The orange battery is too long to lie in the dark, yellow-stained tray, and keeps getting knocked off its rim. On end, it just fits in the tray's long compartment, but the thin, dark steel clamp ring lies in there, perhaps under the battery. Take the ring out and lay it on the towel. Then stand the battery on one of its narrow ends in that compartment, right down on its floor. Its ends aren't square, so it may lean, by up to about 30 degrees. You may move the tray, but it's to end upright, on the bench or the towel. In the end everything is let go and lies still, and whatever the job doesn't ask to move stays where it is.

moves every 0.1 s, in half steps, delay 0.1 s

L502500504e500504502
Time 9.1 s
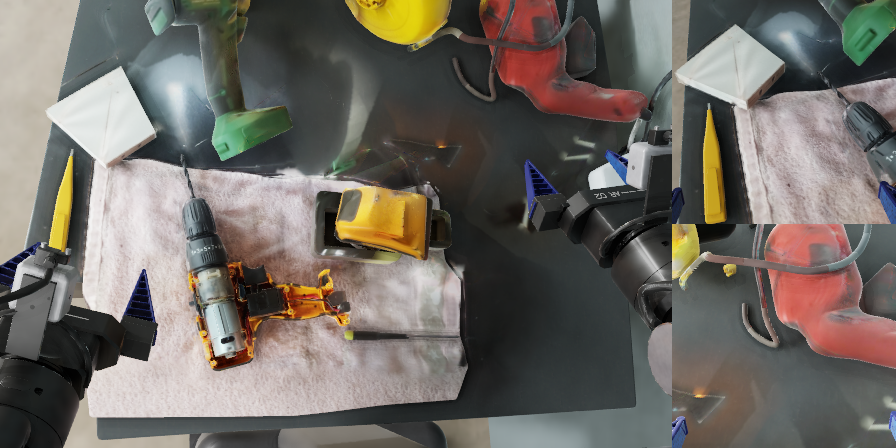C575 R602683308483558580598504518104e621638188 L473684274518559578597501477104e452601167

L505500518506502498500e498514508
L512496539516504497500e497528518
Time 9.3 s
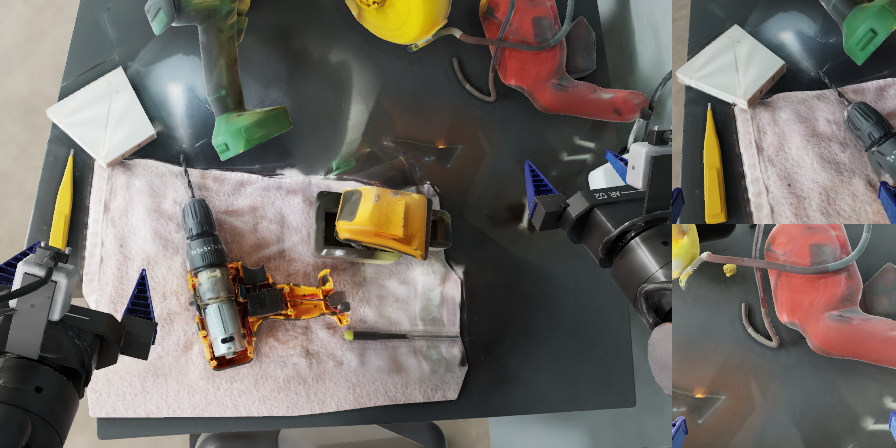C575 R602683308483558580598504518104e621638188 L473684275518559579597501477104e452602167

L519496555520506495500e494540528
L532496568524510493500e494550540
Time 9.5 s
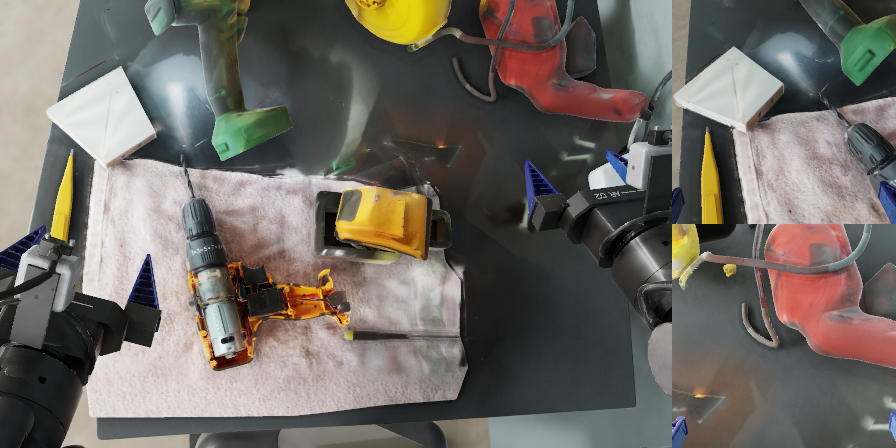C575 R602683308483558580598504518104e621638188 L474683280520553582597501475104e452605170

L548492577528514494500e495558552
L565490580531520492500e496564562
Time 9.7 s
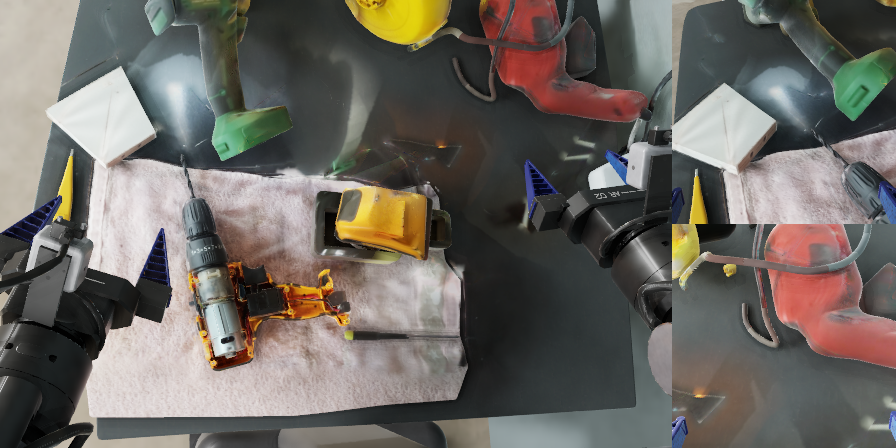C575 R602683308483558580598504518104e621638188 L478682288525544586596502471104e451610175

L587484579533528488500e498564574
L606484570531538490500e499562584
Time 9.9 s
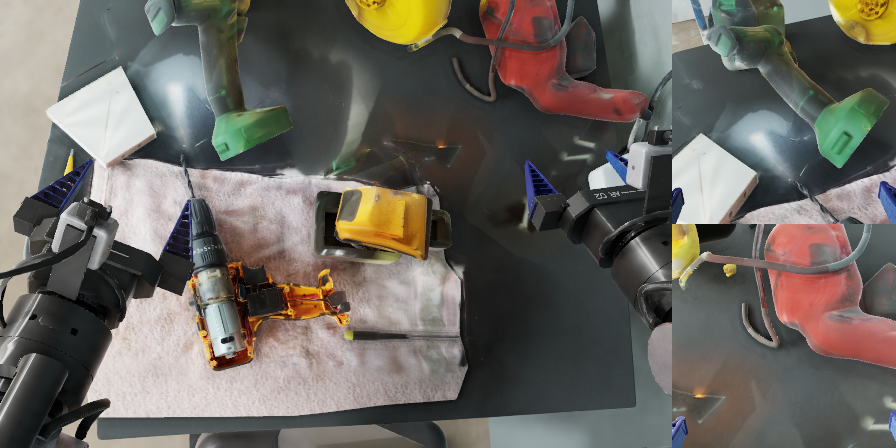C575 R602683308483558580598504518104e621638188 L486681296534532588593503463104e450617181

L623486557529544492500e502556594
L634488540525550491500e504550602
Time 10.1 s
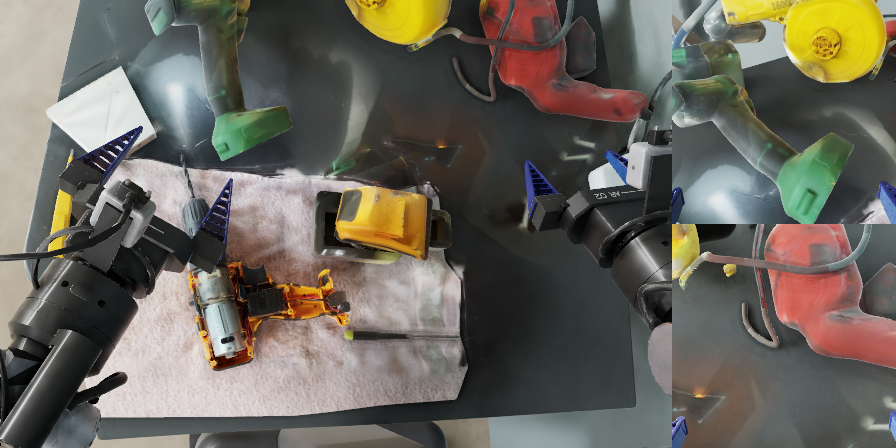C575 R602683308483558580598504518104e621638188 L498679303549521585586504450104e450623191

L641496518520558493500e508540609
L636504500516562499500e511530613
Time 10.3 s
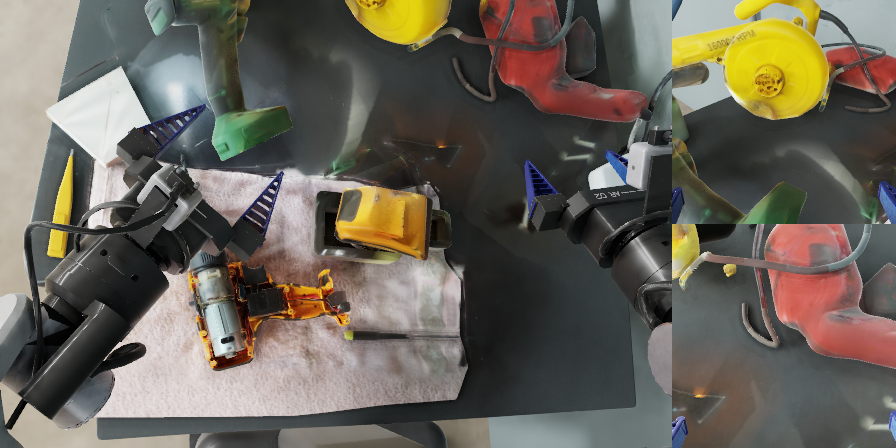C575 R602683308483558580598504518104e621638188 L513678306565512575575507434104e451628201

L623514483510564503500e515520611
L604524470506564508500e518510607
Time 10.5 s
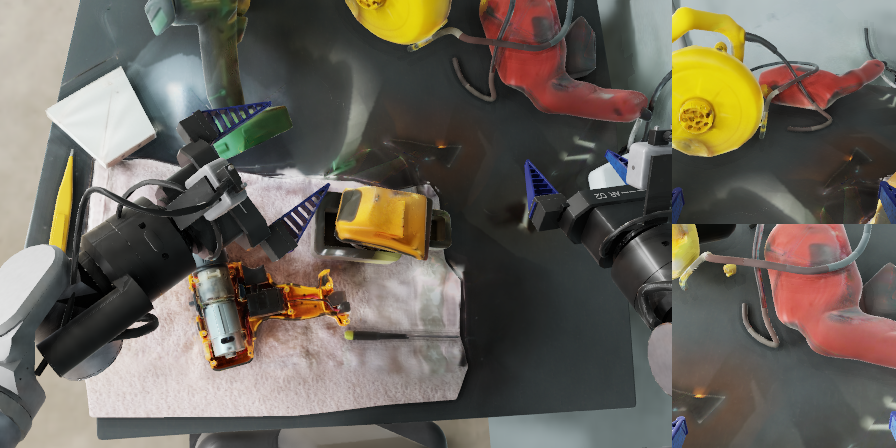C575 R602683308483558580598504518104e621638188 L524678305578509562562510422104e452630210

L580534461501560514500e518500601
L555538457499556518500e519492593
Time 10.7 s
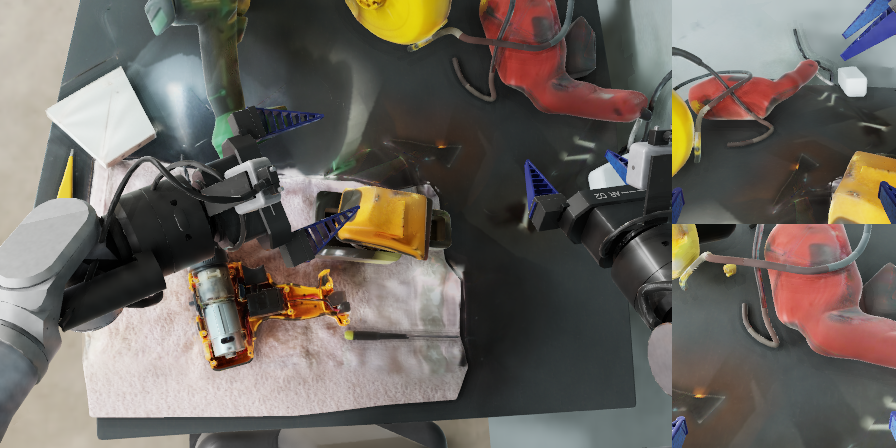C575 R602683308483558580598504518104e621638188 L538681300592511537535514407104e454631224

L532540460497550520500e519488581
L514538469495542520500e520486569
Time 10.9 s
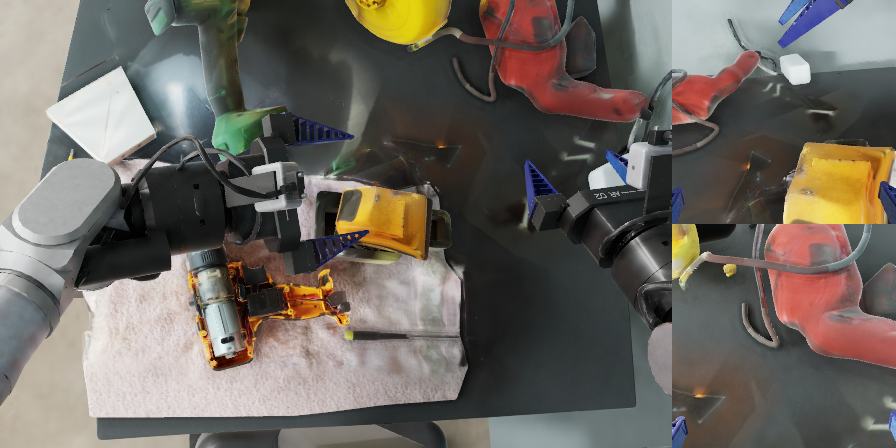C575 R602683308483558580598504518104e621638188 L543685295597518517515515402104e456630233

L501532476495532520500e517486555
L495522486495522516500e512488539
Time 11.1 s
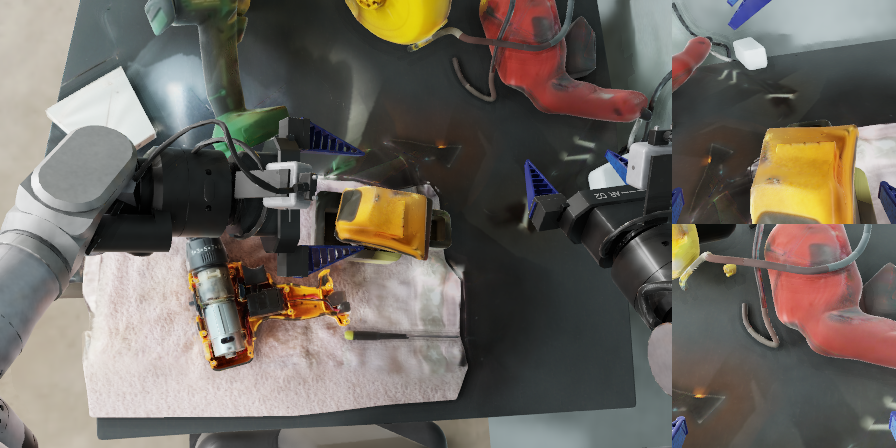C575 R602683308483558580598504518104e621638188 L544689292597526503500513401104e458629240

L494512492497514510500e507492522
L498506498500506504500e503498510
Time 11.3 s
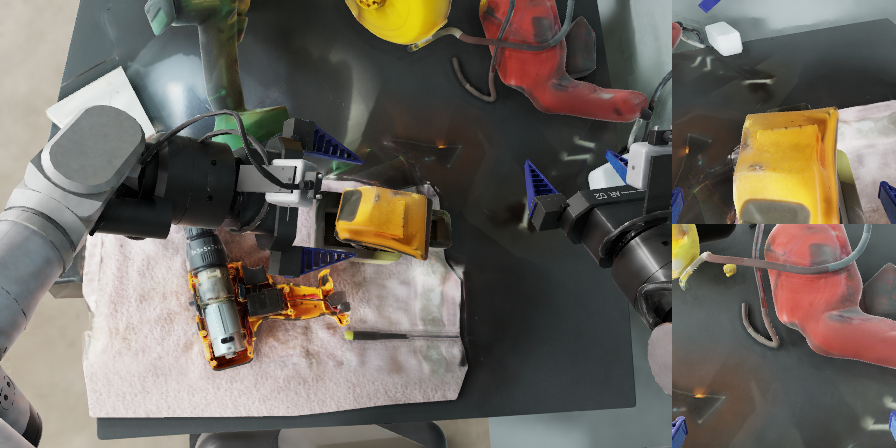C575 R602683308483558580598504518104e621638188 L543691291595531496492511401104e459628243

hold
hold
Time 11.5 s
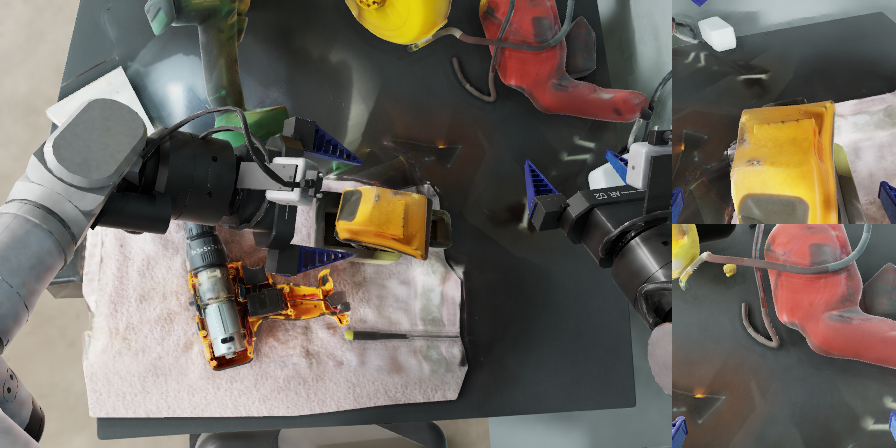C575 R602683308483558580598504518104e621638188 L543692291595532495491511401104e459628244

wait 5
L508506498498500502488
L514512497498500504488
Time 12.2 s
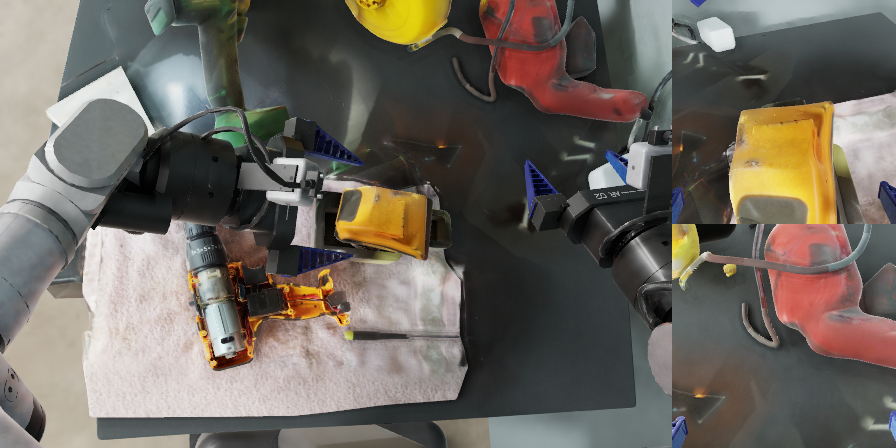C575 R602683308483558580598504518104e621638188 L543692291595532494490511401101e459628245

L516512499498500504494
L514510499498502504500
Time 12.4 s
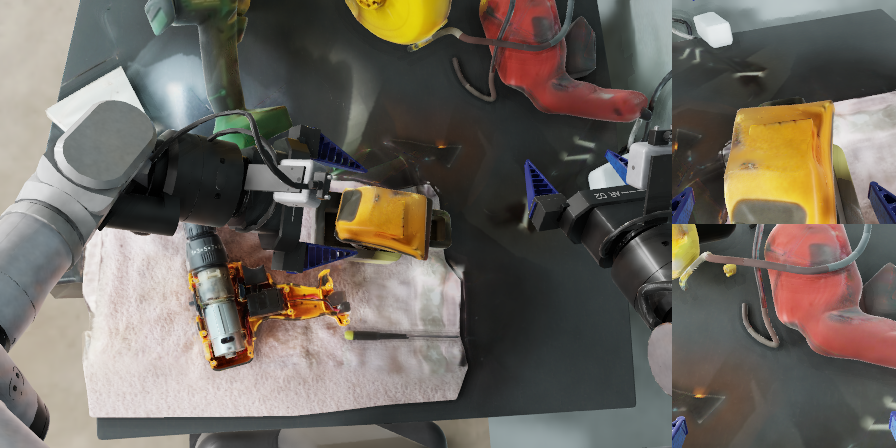C575 R602683308483558580598504518104e621638188 L545693290594533494490510401093e460628245

L512510499
L508510500498500504500
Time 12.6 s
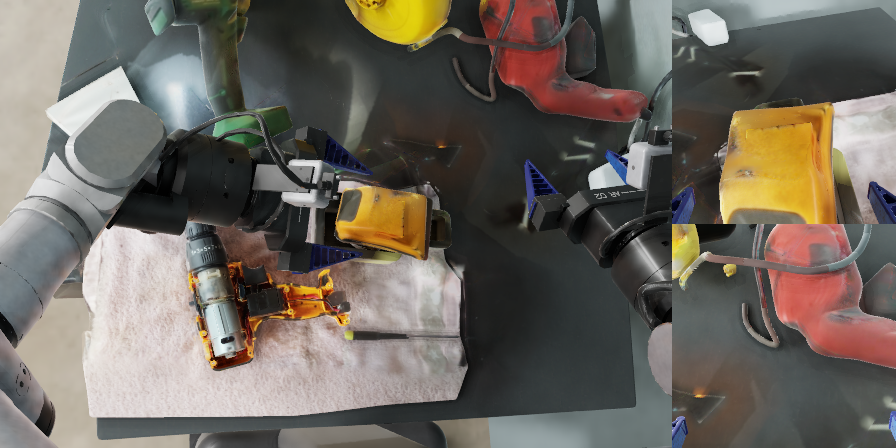C575 R602683308483558580598504518104e621638188 L546694290594534493489509401092e461628246

L508510500
L508508500
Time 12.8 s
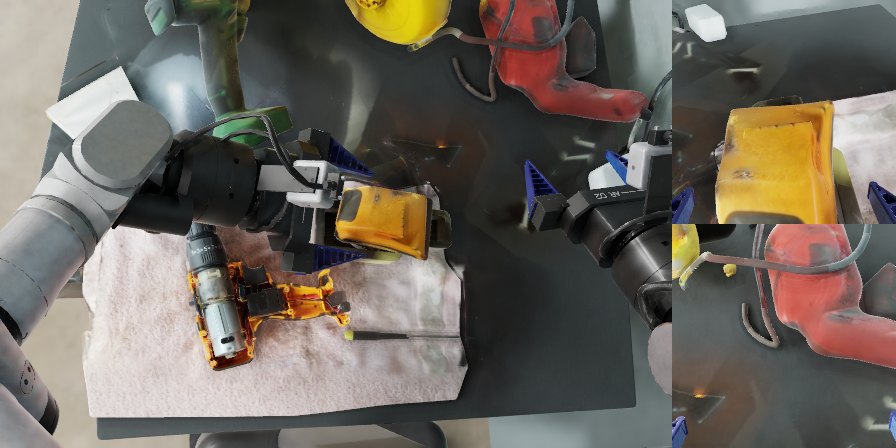C575 R602683308483558580598504518104e621638188 L547695290593535492489508401092e461628246

L508508500
L506508500
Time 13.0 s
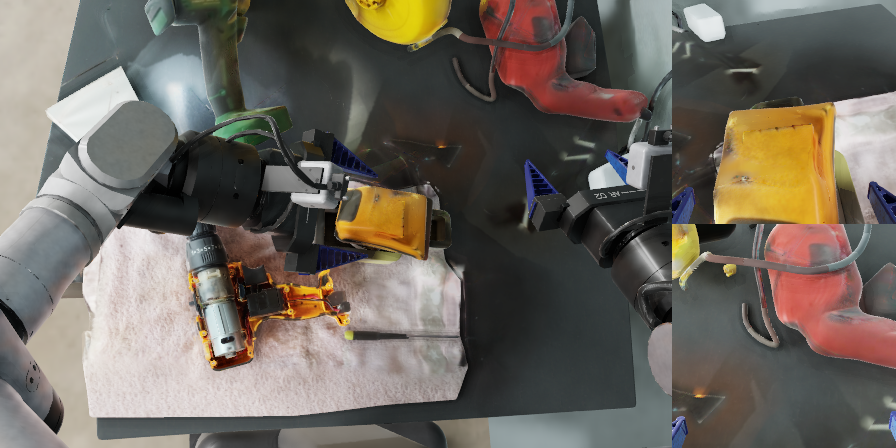C575 R602683308483558580598504518104e621638188 L548696290593535492489508401092e462629246

L506508500
L506508500
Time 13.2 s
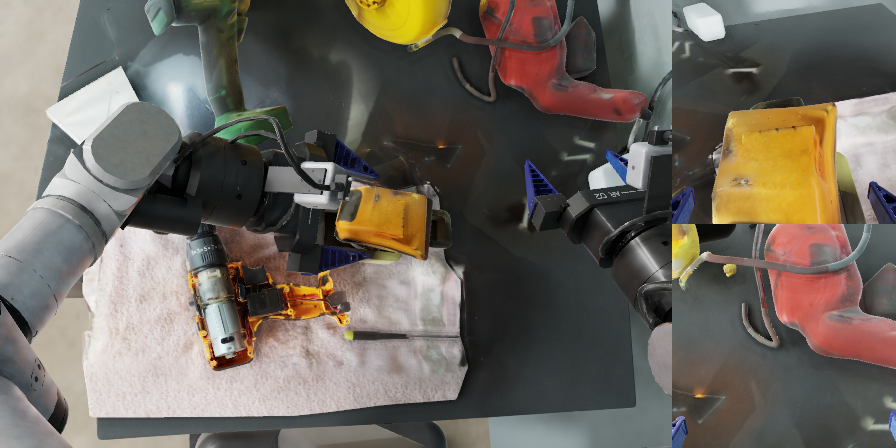C575 R602683308483558580598504518104e621638188 L549696290593535492489508401092e463629247

L506508500
L506506500500500502500
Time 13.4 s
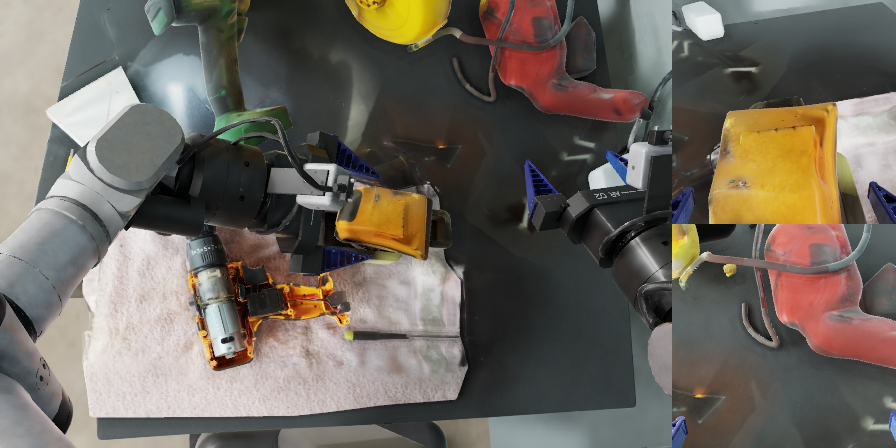C575 R602683308483558580598504518104e621638188 L549697290593535492489508401092e464630247

L506508500
L508506500
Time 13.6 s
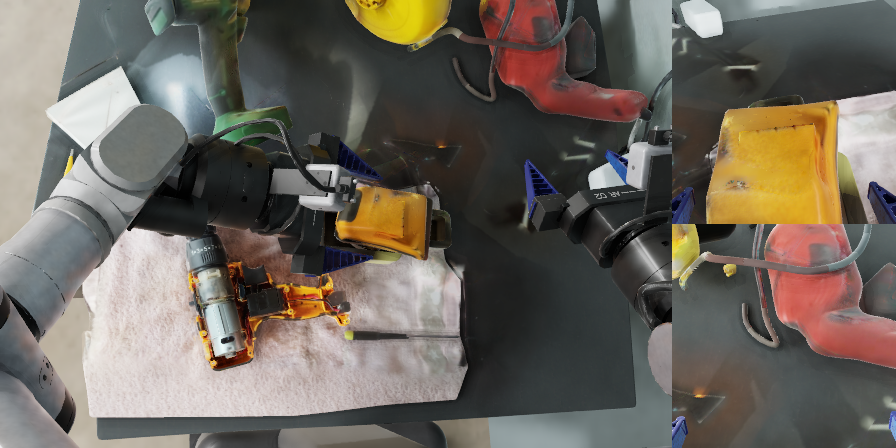C575 R602683308483558580598504518104e621638188 L550698290593536492489507401092e464630247

L506506500
L504506502
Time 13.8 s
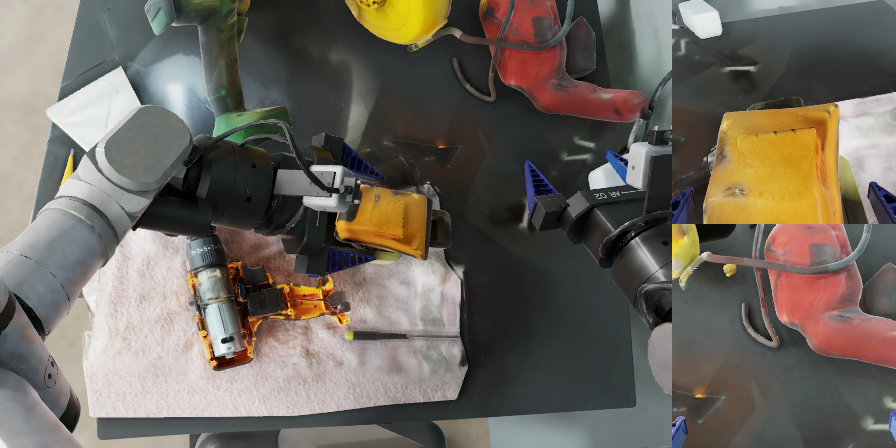C575 R602683308483558580598504518104e621638188 L551698289593535492489507401092e465630247

L506506502
L506506500
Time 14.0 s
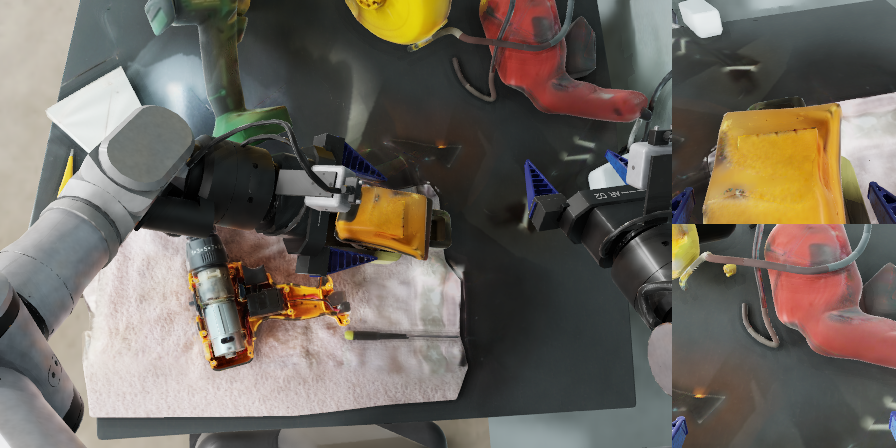C575 R602683308483558580598504518104e621638188 L552699290593536492489507401092e466631247

L502504500500500502460
L498502500500500502460
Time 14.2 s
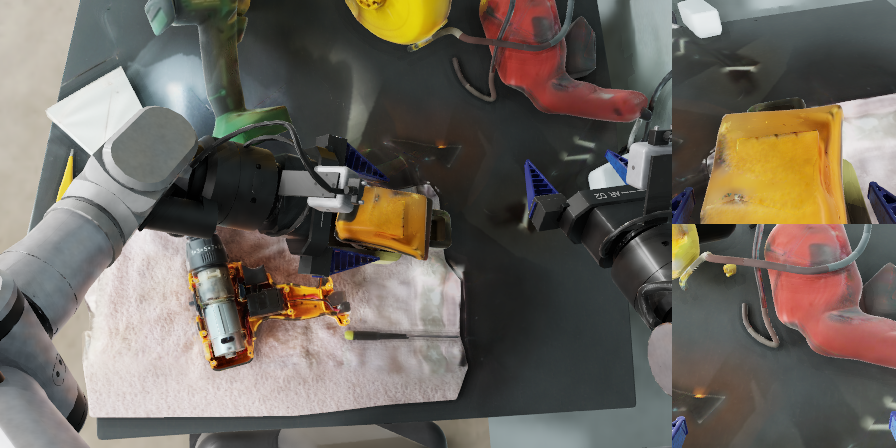C575 R602683308483558580598504518104e621638188 L552699289593536492489507401085e466631247

L498500502500500500460
L498500502500500500460
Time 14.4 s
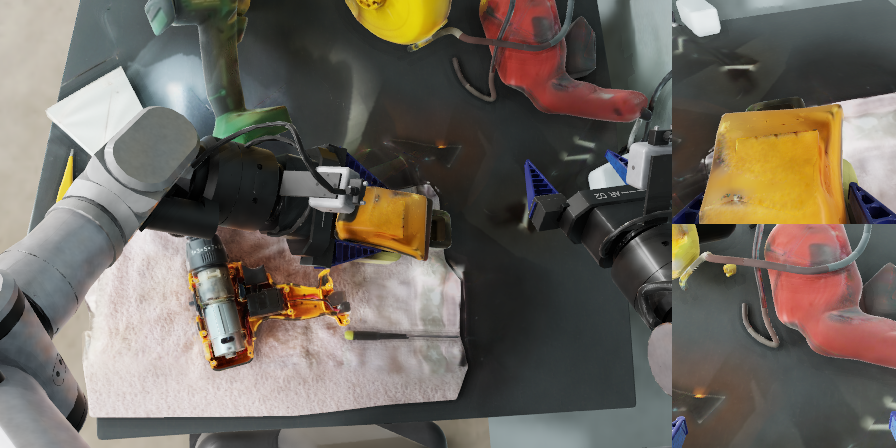C575 R602683308483558580598504518104e621638188 L552699289593536492489507401072e466631248

L498500502500500500460
L500500502500500500460
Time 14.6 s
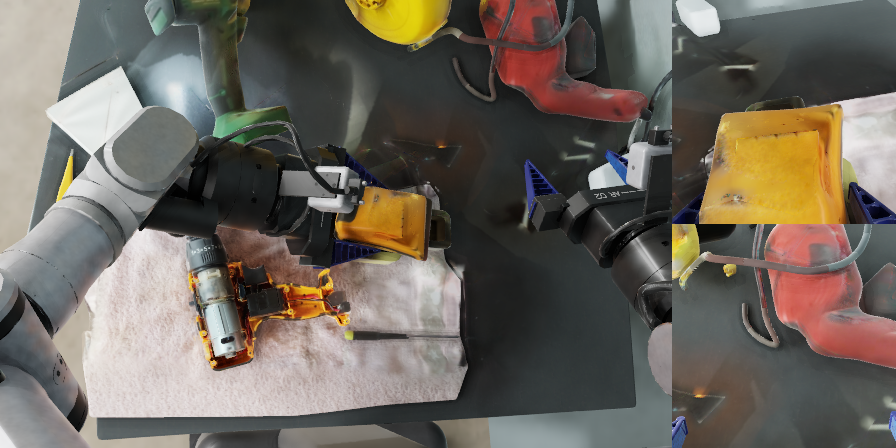C575 R602683308483558580598504518104e621638188 L552699289593536492488507401072e466631248

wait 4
L500488500
L500476500
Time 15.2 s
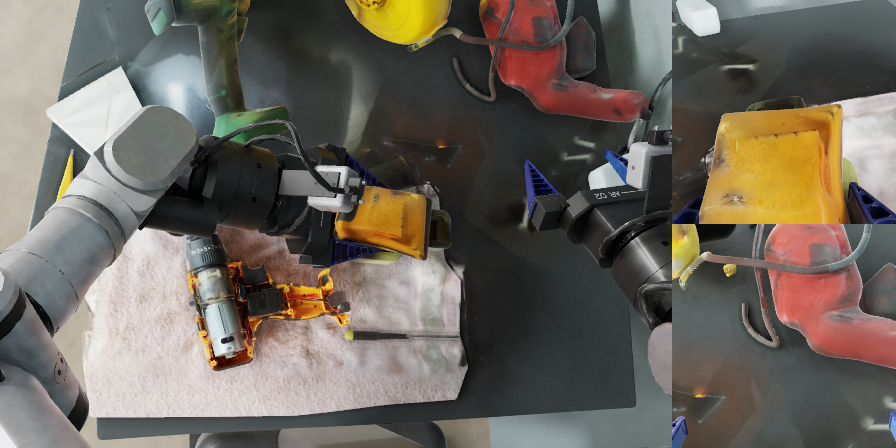C575 R602683308483558580598504518104e621638188 L552699289593536492488507401072e466631248

L500468498
L502470496
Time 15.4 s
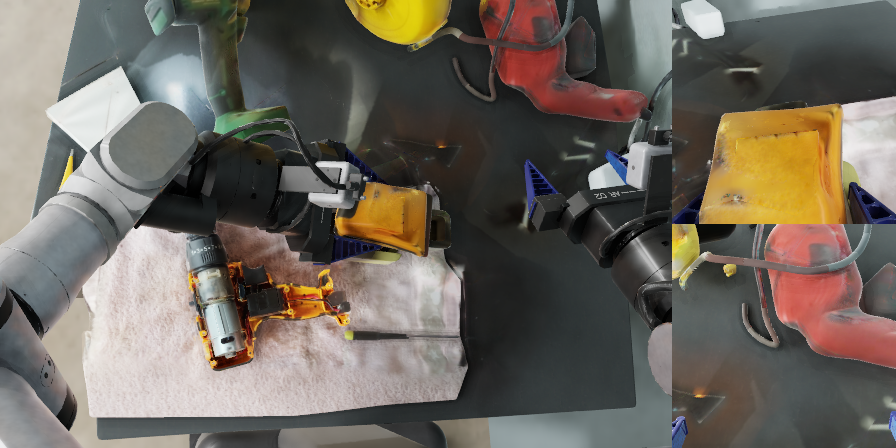C575 R602683308483558580598504518104e621638188 L552697290593536492489507401072e464629247

L502472496
L502470496
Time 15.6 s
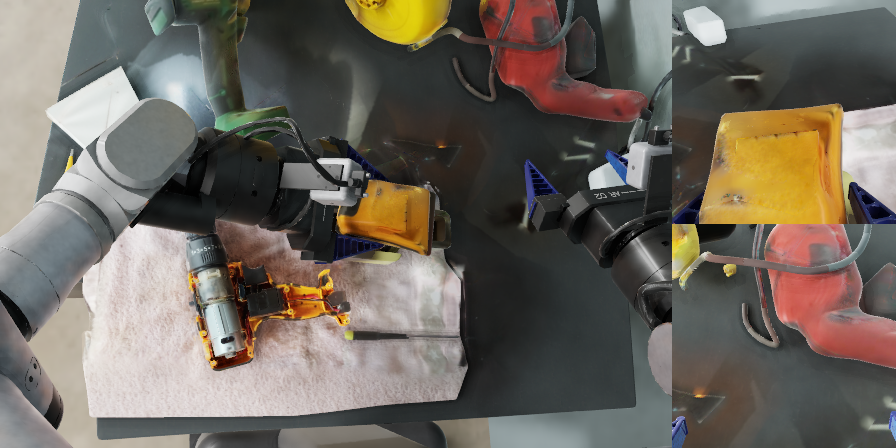C575 R602683308483558580598504518104e621638188 L552694290593536492489507401072e462628247

L502468496
L502470496
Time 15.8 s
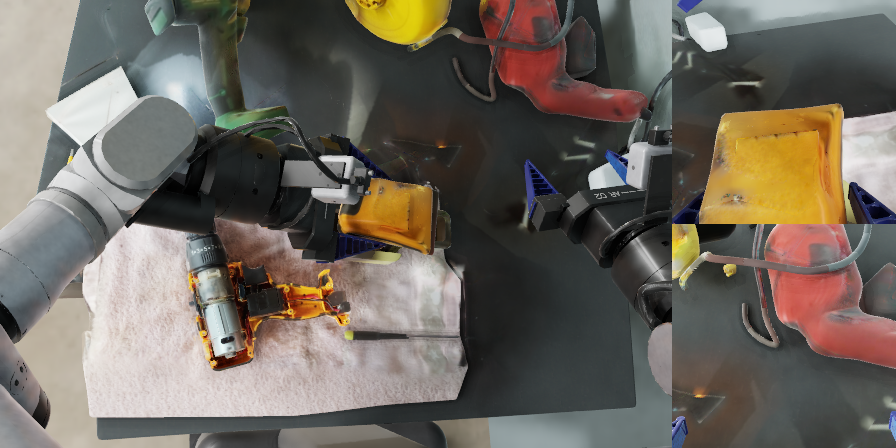C575 R602683308483558580598504518104e621638188 L552691290593536492489507401072e460627247

L502482496
L502494496
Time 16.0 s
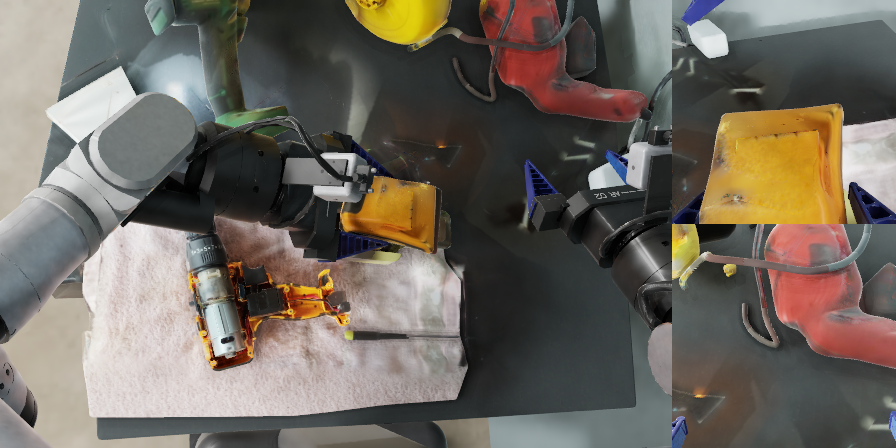C575 R602683308483558580598504518104e621638188 L552689290593536492489507401072e459626247

hold
hold
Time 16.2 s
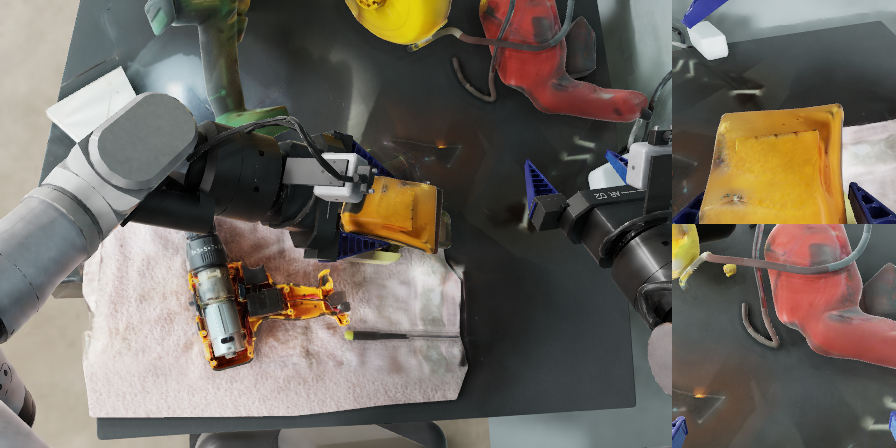C575 R602683308483558580598504518104e621638188 L552688290593536492489507401072e458625247

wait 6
L500498504502500500490e496496502
L499492516510498503490e492490504
L500482530520498503490e486482507
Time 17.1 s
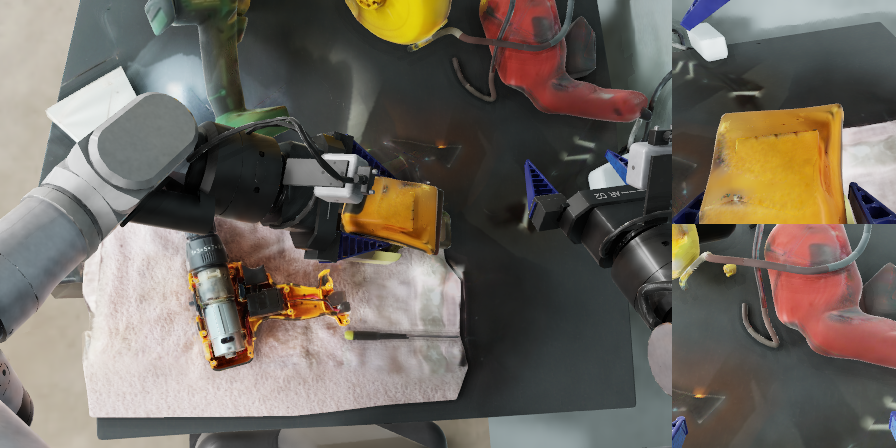C575 R602683308483558580598504518104e621638188 L552688290593536493489509401072e458625247

L502472540528498504490e483474513
L501464550534496504490e479466515
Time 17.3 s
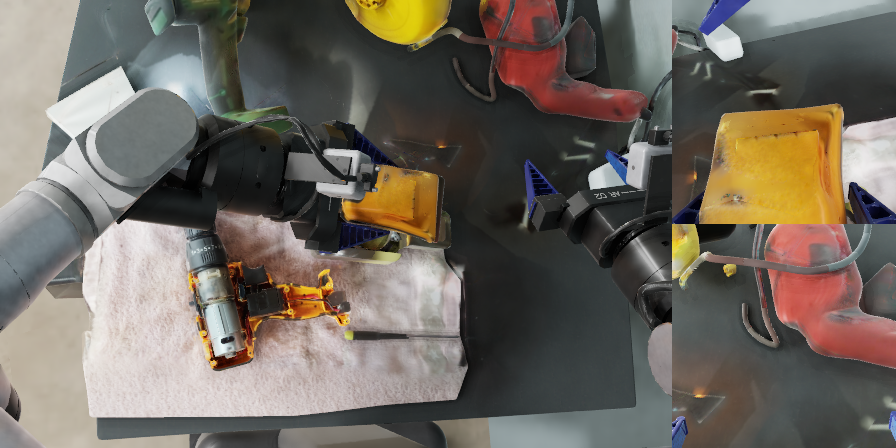C575 R602683308483558580598504518104e621638188 L552686294592538497490517402072e456623248

L497456556540496506490e475458517
L495450558544496509490e473450516
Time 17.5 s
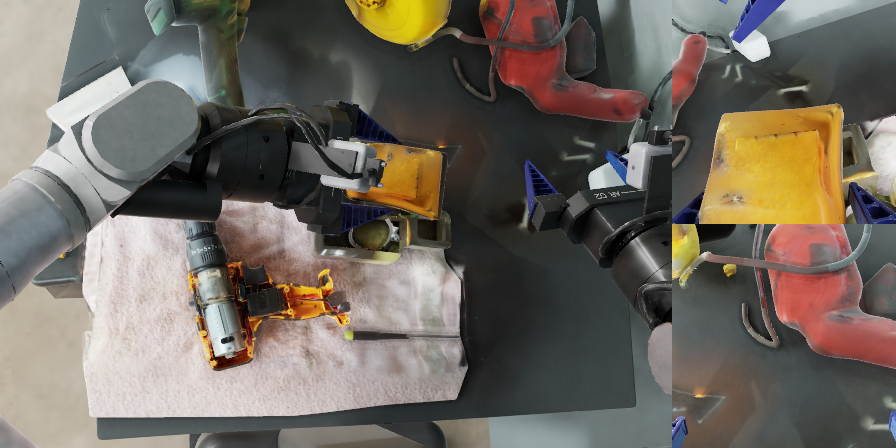C575 R602683308483558580598504518104e621638188 L551682300592540504491530405072e454619249

L491444558546494509490e471446514
L487440555545492511490e471442510
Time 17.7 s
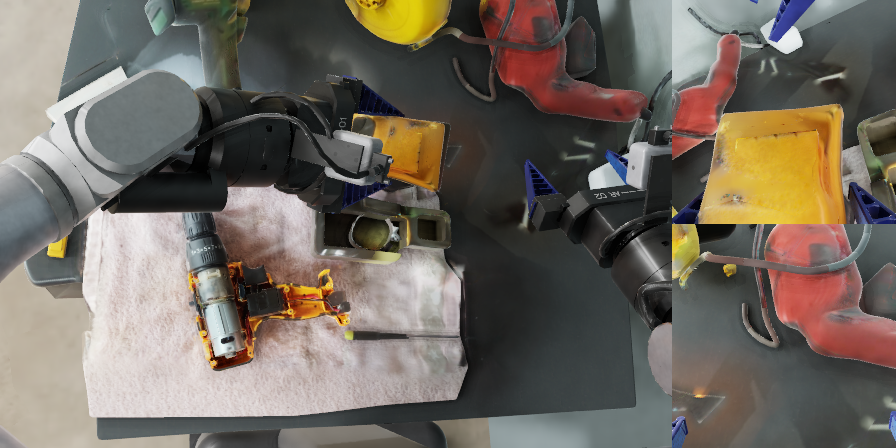C575 R602683308483558580598504518104e621638188 L550677307590541513492545411072e451613251

L479440551545492515490e471438508
L473440548543490517490e472436504
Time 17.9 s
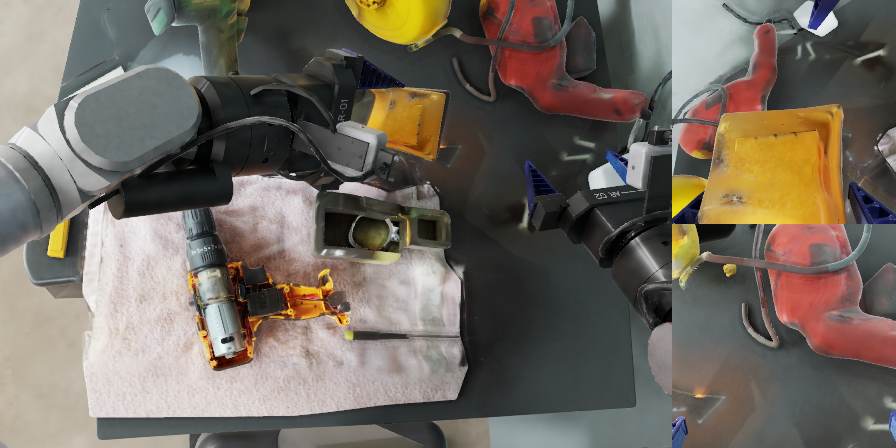C575 R602683308483558580598504518104e621638188 L548670313587542524493560420072e447607252

L463442544541488520490e474434500
L458446538539486522490e474436494
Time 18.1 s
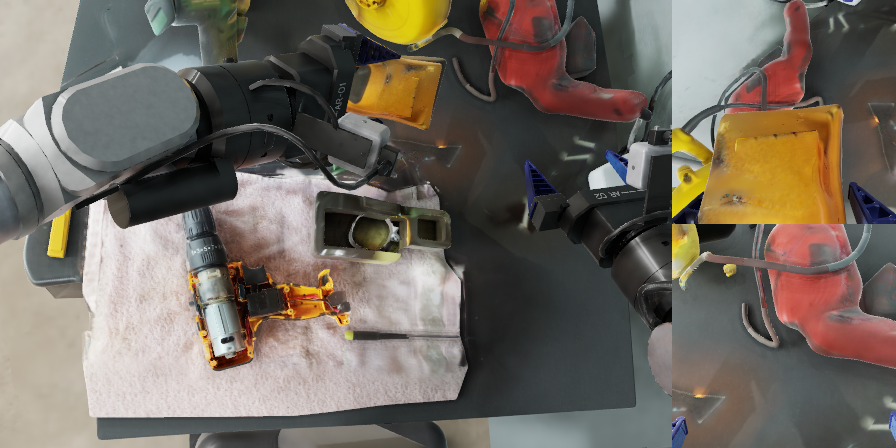C575 R602683308483558580598504518104e621638188 L544665318583544535492571430072e444600252

L452448531537486522490e477440491
L449454523531486524490e479444487
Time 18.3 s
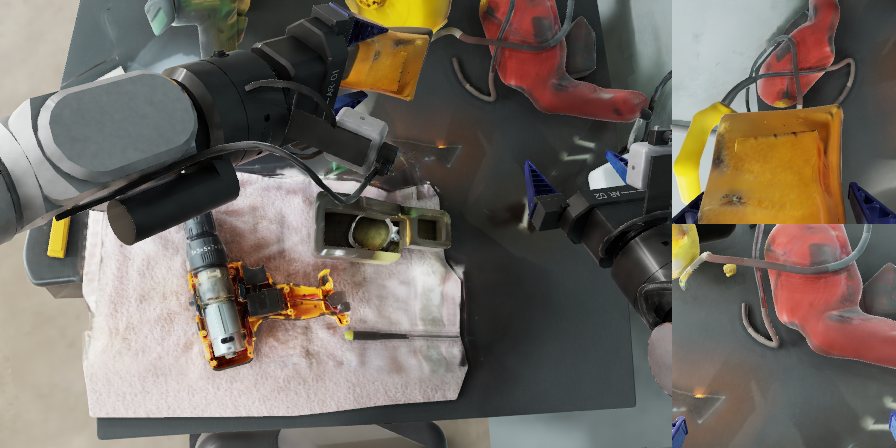C575 R602683308483558580598504518104e621638188 L539659322577545546489579440072e442593251

L445456521527486524490e483448485
L447462513523486521490e485454483
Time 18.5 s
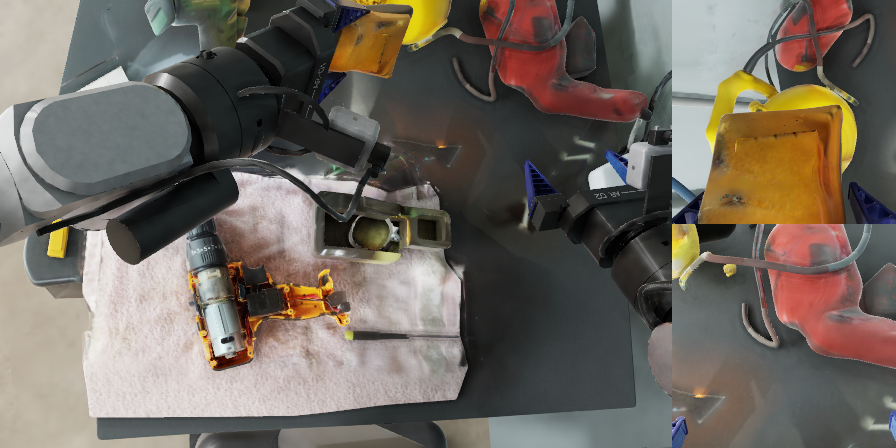C575 R602683308483558580598504518104e621638188 L535656324571546553486583447072e440589250

L449468509519486521490e489462485
L460474506515490517490e491470487
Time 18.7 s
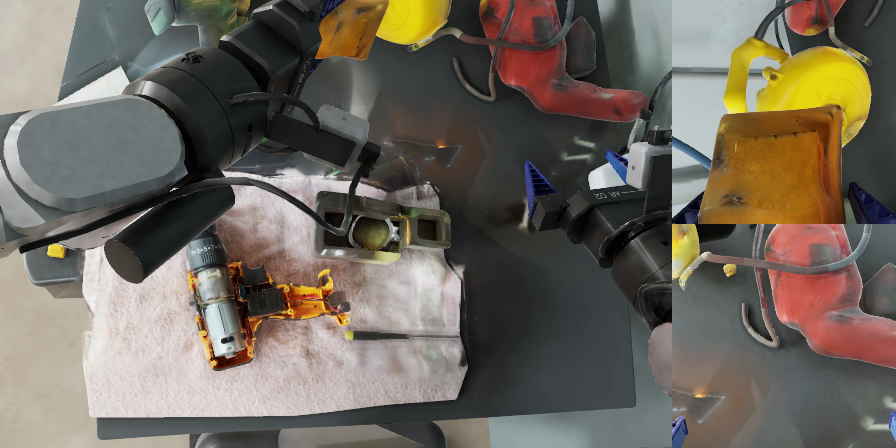C575 R602683308483558580598504518104e621638188 L527651326563547562481587454072e438583248

L470478504511492513490e495478490
L482488503506496508490e496488494
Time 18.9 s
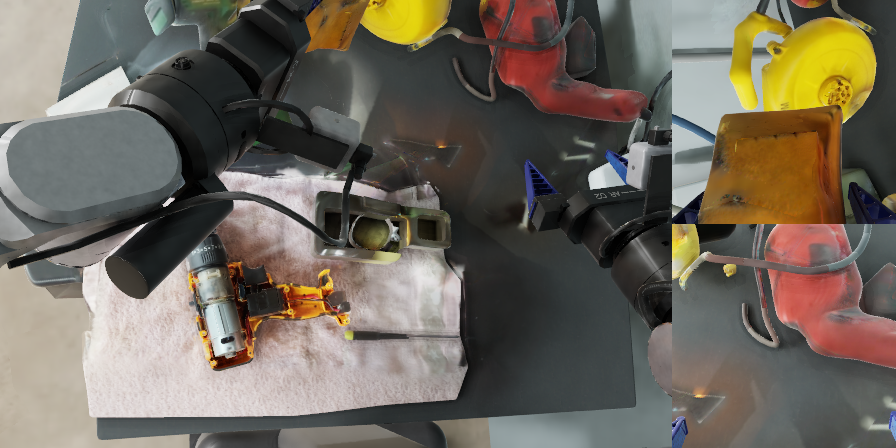C575 R602683308483558580598504518104e621638188 L523649326557548567478587457072e437580247

L494492504e498496498
L498494504
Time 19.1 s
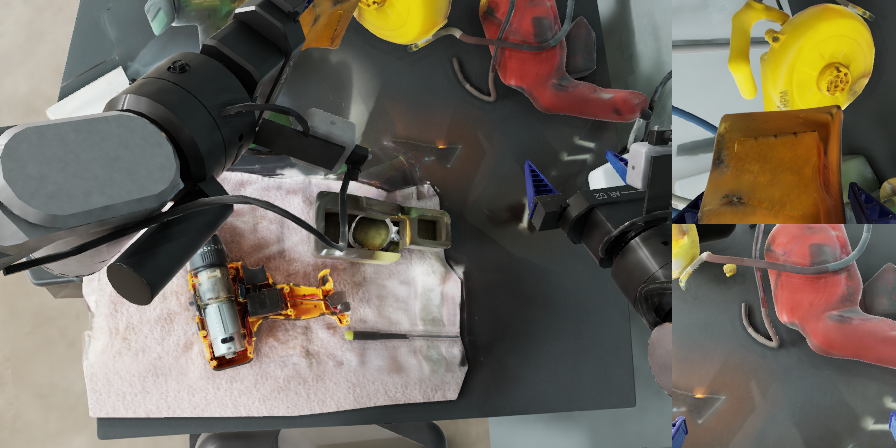C575 R602683308483558580598504518104e621638188 L522649326556548567476587457072e437579246

L500494504
L500496504
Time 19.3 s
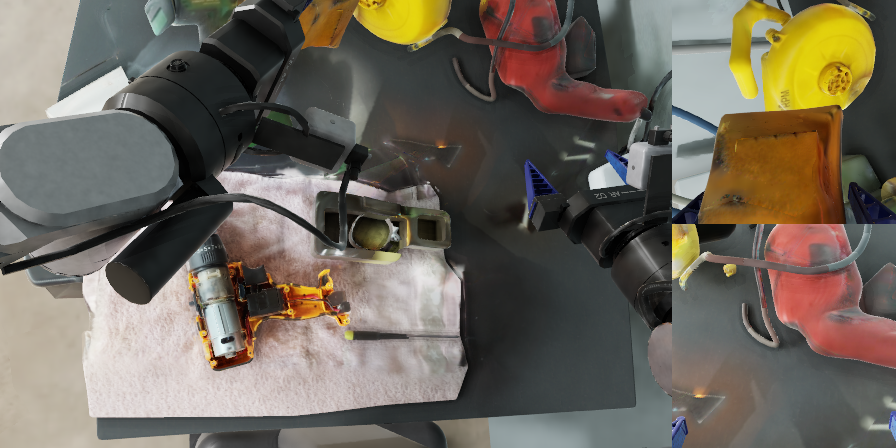C575 R602683308483558580598504518104e621638188 L522648326556548567476587457072e437579246

L498496506
L498496506
L500496504
hold
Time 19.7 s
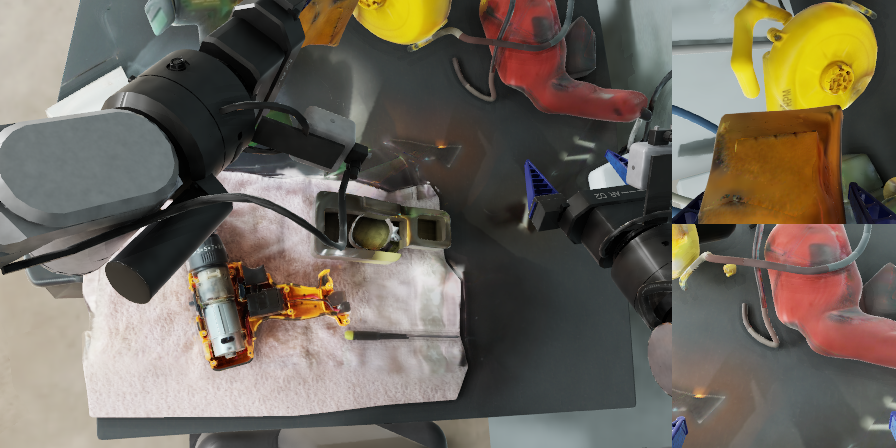C575 R602683308483558580598504518104e621638188 L522648327556548568476587458072e437579246

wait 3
R492500502500500502500e500502504
R472500506498498508500e501506512
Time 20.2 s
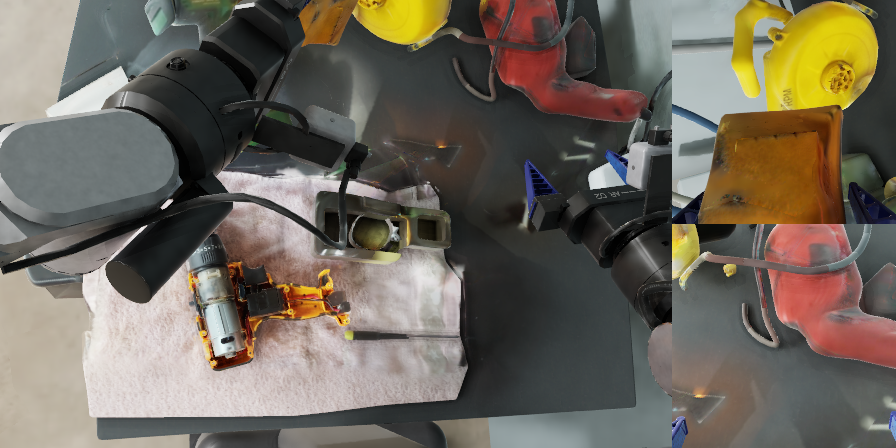C575 R602683308483558580598504518104e621638188 L521648327556548568476587458072e437579246

R441500511495496518500e504512526
R411500515492492526500e506516538
